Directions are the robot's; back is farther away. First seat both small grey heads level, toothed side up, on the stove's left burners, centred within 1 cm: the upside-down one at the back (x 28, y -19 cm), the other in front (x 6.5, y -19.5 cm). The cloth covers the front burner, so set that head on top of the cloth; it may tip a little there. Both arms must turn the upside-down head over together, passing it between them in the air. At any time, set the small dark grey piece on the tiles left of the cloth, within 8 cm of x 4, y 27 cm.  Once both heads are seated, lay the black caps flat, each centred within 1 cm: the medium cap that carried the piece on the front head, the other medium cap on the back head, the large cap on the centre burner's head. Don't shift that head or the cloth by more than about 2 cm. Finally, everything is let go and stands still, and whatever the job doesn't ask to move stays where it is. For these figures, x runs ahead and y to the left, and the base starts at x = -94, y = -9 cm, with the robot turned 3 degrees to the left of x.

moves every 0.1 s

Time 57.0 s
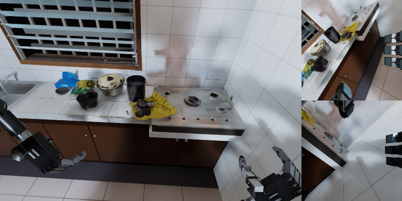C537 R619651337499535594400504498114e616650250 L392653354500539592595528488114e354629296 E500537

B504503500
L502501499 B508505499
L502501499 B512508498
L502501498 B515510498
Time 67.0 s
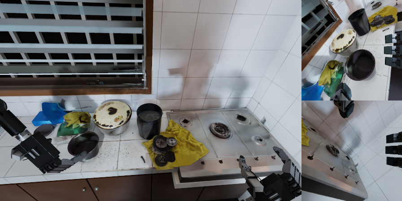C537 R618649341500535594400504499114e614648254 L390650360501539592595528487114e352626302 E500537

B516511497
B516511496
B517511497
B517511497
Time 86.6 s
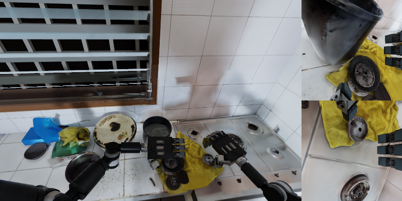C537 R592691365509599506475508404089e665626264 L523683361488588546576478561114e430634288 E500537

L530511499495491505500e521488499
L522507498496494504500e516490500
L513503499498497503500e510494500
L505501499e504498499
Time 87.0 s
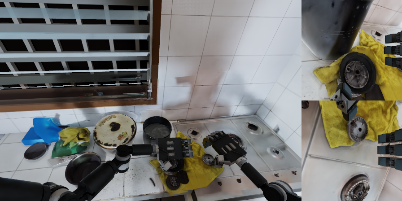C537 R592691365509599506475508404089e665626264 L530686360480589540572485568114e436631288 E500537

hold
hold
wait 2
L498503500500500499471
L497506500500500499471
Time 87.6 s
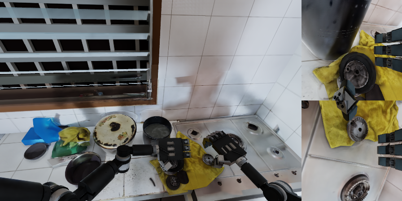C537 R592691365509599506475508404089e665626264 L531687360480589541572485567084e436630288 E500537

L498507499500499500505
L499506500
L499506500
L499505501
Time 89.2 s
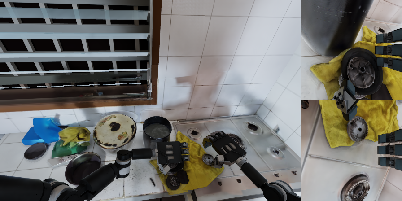C537 R592691365509599506475508404089e665626264 L530694360480589540572485568086e436629290 E500537

L500502500e496500504
Le496500505
L499501501
L499502501
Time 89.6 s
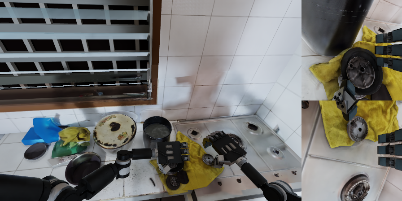C537 R592691365509599506475508404089e665626264 L530694360481590540572485568086e435629291 E500537

L500502501
hold
hold
hold
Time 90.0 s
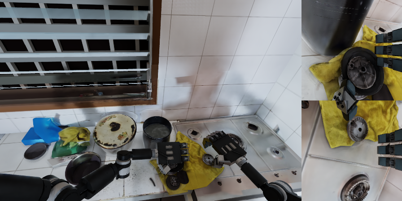C537 R592691365509599506475508404089e665626264 L530695360481589540572485568086e435629292 E500537

hold
L499500501
hold
L499500501
L498500502
L498500502
L498500502
L498500502
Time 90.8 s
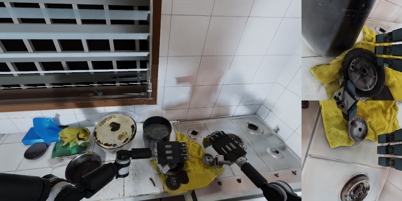C537 R592691365509599506475508404089e665626264 L529695361481589540572485568086e435629292 E500537

L499500502
hold
hold
hold
hold
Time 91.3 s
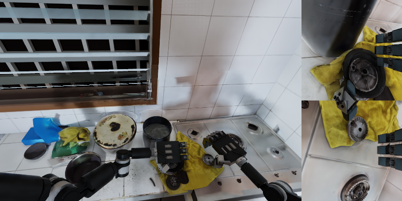C537 R592691365509599506475508404089e665626264 L529695361481589540572485568086e435629293 E500537

L500500500500500500473
L500500500500500500473
hold
hold
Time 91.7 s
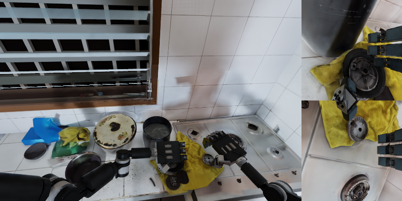C537 R592691365509599506475508404089e665626264 L529695361481589540572485568059e435629293 E500537

hold
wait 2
L500494499
L501489498
L501488497
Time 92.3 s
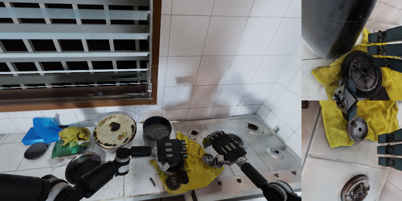C537 R592691365509599506475508404089e665626264 L529691361481590540572484568059e434630292 E500537

L501487497
L501487497
L501487497
L501490497
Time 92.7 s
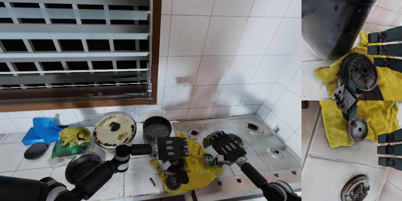C537 R592691365509599506475508404089e665626264 L530685360481590540572484568059e432632289 E500537

L500495499
hold
hold
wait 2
L502498499499499498500e500500499
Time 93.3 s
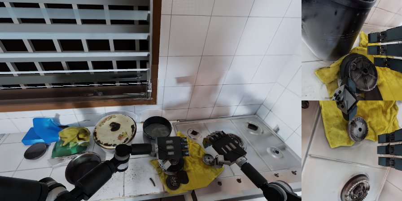C537 R592691365509599506475508404089e665626264 L530684360481590540571484568059e432633289 E500537

L505494495495496495500e501502494
L508487490488493490500e501505488
L511479486482489485500e501507482
L512472483478486481500e501508476
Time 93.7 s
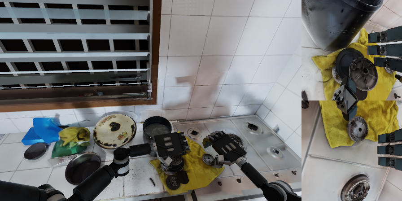C537 R592691365509599506475508404089e665626264 L533678356493598519559489580059e432635283 E500537

L511465481473485477500e501509471
L509458481469485474500e501508468
L504452483466484471500e501507465
L496447486464485467500e500506462
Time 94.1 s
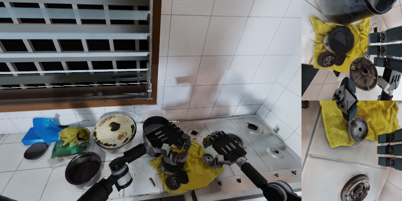C537 R592691365509599506475508404089e665626264 L536658347536590474539511591059e432638269 E500537

L488444490463486465500e500504461
L479443496463487464500e500502461
L470446501464488463500e499500462
L462452504466490463500e499498464
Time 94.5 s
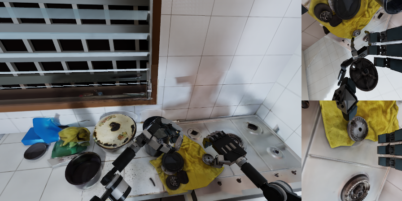C537 R592691365509599506475508404089e665626264 L526633346579532448538541583059e432639253 E500537

L457459507469491465500e499497467
L456467508473492468500e499496470
L458475508477494471500e499495475
L463482507482495476500e499496480
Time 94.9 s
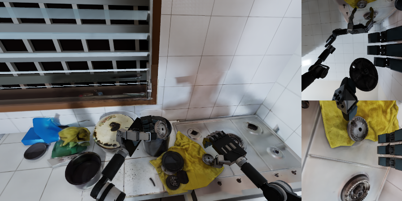C537 R592691365509599506475508404089e665626264 L508619349585473456552550569059e431638241 E500537

L472489505487496484500e499496485
L484494503493498490500e500498491
L495499500498499497500e500499497
hold
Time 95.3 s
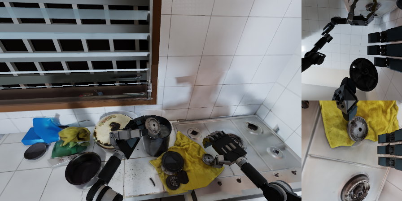C537 R592691365509599506475508404089e665626264 L502616351583459462556550566059e431637237 E500537

hold
hold
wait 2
R498497501e500500501
R490491504502498502500e498501504
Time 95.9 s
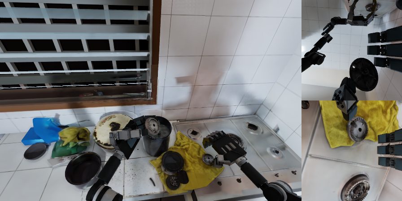C537 R591690365509599506475508403089e665626265 L501616351583459462556550566059e431637237 E500537

R478482509504496506500e495503507
R469473513507495508500e492506511
R461465515509493509500e490507514
R453457514510491511500e488507518
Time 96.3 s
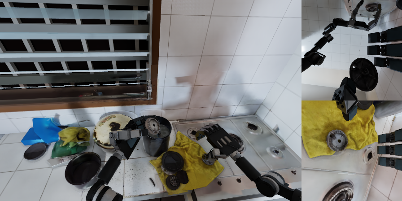C537 R577677371495599516482515403089e662628270 L501616351583459462556550566059e431637237 E500537

R448449512511489512500e487507521
R444443509511487513500e485506524
R442440505512485512500e483505526
R443437499513483511500e482504528
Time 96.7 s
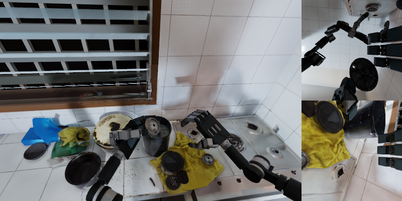C537 R552653374471591528499529404089e655631280 L501616351583459462556550566059e431637237 E500537

R444437492513482511500e482501529
R447440486513481509500e482499530
R450444481512480507500e482497530
R456449478512480504500e483495530
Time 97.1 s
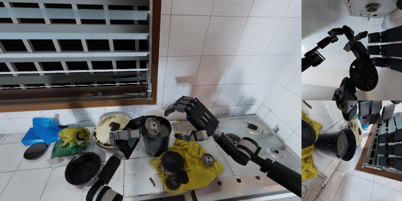C537 R530628367450581531521546414089e648630293 L501616351583459462556550566059e431637237 E500537

R461455476511481502500e484493529
R467463476510482500500e485491527
R472470476509484499500e486490525
R477475478509486498500e488490522
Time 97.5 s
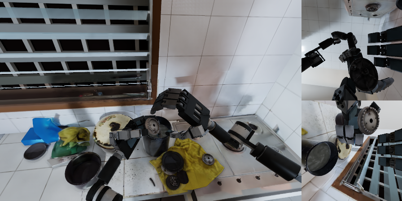C537 R516612356442577527542557429089e642627304 L501616351583459462556550566059e431637237 E500537

R483481481507488498500e490491518
R487487486506491497500e492492514
R491492490504493497500e494494511
R495496495502496499500e497496506
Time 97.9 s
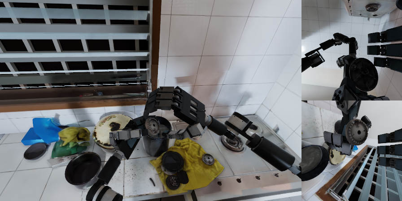C537 R511607350441577524553559439089e638624310 L501616351583459462556550566059e431637237 E500537

R498498498e499499502
hold
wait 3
R499503501501501500516
R497506502501500500516
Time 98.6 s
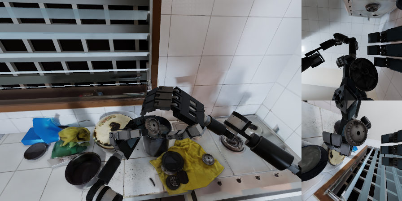C537 R510608350441577524553560440103e637624310 L501616351583459462556550566059e431637237 E500537

R498504501
R498504501e494508495
R497505501e492509494
R496506501
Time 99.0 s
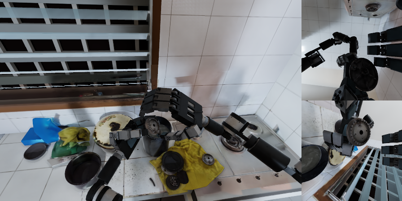C537 R509610351441577525554560441103e635626309 L501616351583459462556550566059e431637237 E500537

R497504501
R497503501
R497504501
R497503501
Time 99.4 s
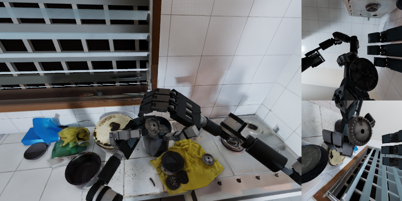C537 R508611352441577524553560441103e633627309 L501616351583459462556550566059e431637237 E500537

R498503501
R498503500
R498502500
R498502500
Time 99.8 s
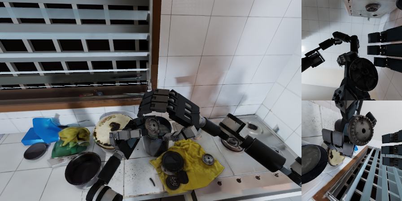C537 R507612352440577524553560441103e632627309 L501616351583459462556550566059e431637237 E500537

R499502500
R499502501e497504496
R498502501e496504496
R498502500
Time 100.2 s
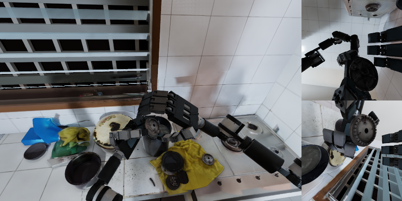C537 R506613352441577524554560441103e631628309 L501616351583459462556550566059e431637237 E500537

R499502500
R499502500
R498502500
R498502501
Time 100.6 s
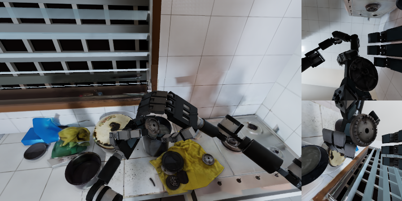C537 R505614352441577524554560441103e630628309 L501616351583459462556550566059e431637237 E500537

R499502501
hold
hold
hold
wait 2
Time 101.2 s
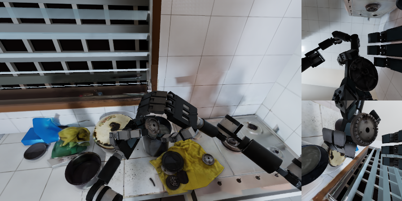C537 R505614352441577524554560441103e630628309 L501616351583459462556550566059e431637237 E500537

R499500500500501500460
R499500500500501500460
hold
hold
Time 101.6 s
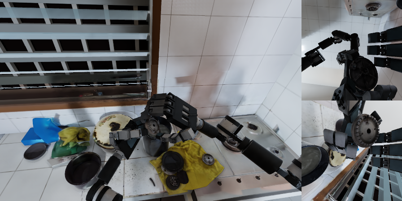C537 R505615352441577525554560441062e630629308 L501616351582458462556550566059e431637237 E500537

hold
hold
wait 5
L500500500500500500535
L500500500500500500535
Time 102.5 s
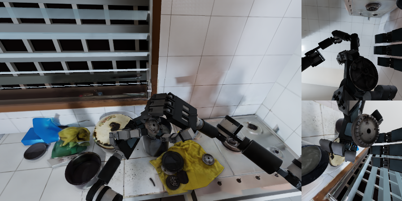C537 R505615352441577525554560441062e630629308 L501616351582458462556550566089e431637237 E500537

L500500500500500500509
hold
hold
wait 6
R504495498
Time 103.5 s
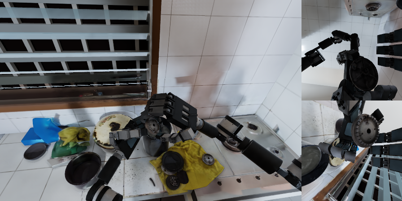C537 R505614352441577525554560441062e630629308 L501616351582458462556550566093e431637237 E500537

R508491497
R509490497
R509490498
R508489498
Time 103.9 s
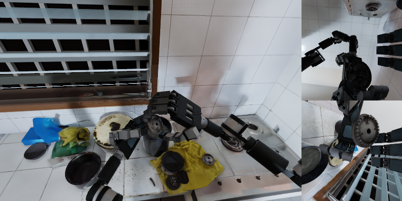C537 R508610350441577524554560441062e634628308 L501616351582458462556550566093e431637237 E500537

R508489497
R509490497
R505495499
hold
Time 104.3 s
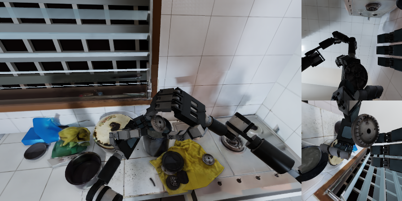C537 R511607349441577525554560441062e637626307 L501616351582458462556550566093e431637237 E500537

hold
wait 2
R501499506500501501500e499500500
R501497520499506502500e496502499
R503495538499513503500e493505497
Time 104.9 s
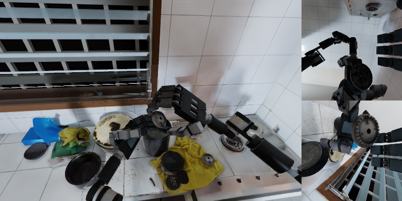C537 R512606356441576529548561437062e636627307 L501616351582458462556550566093e431637237 E500537

R508495555498519505500e489508496
R515501569495523505500e486510494
R523509578493526504500e484511493
R533521582491530502500e482512492
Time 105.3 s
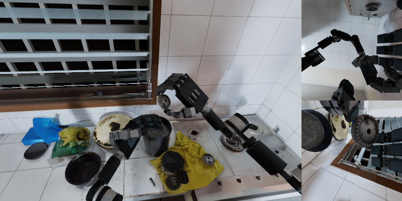C537 R521608388451575545517559421062e630631305 L501616351582458462556550566093e431637237 E500537

R542536581488531500500e481513489
R550554574485530498500e480513488
R556570562482529495500e481513486
R557583546479527494500e481512485
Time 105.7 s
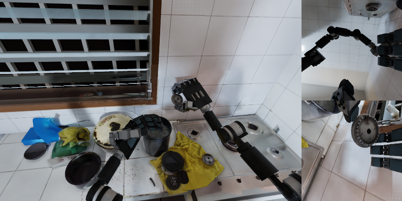C537 R544633418478587543479539410062e622637299 L501616351582458462556550566093e431637237 E500537

R554592528477524493500e482511485
R549596510477519492500e483510485
R542593496478515493500e485509485
R533584486479512493500e487507487
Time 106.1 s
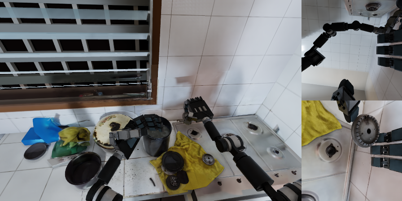C537 R565673422500599515457514411062e615641293 L501616351582458462556550566093e431637237 E500537

R524569481482508495500e489506489
R515551482487505497500e492504492
R509530488492502497500e496502495
R502511495497501500500e499501498
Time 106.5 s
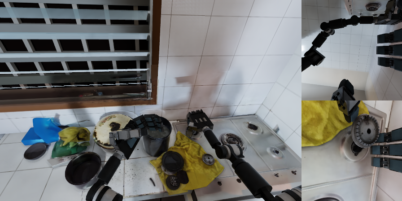C537 R572693415505600497451500413062e612642290 L501616351582458462556550566093e431637237 E500537

hold
hold
hold
hold
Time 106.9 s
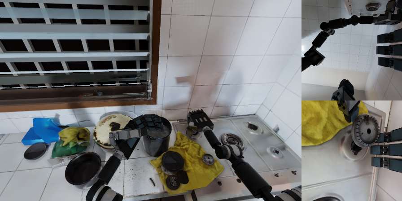C537 R572693415504600498450500413062e612642290 L501616351582458462556550566093e431637237 E500537

hold
hold
R505501502
R510502504
R512502504
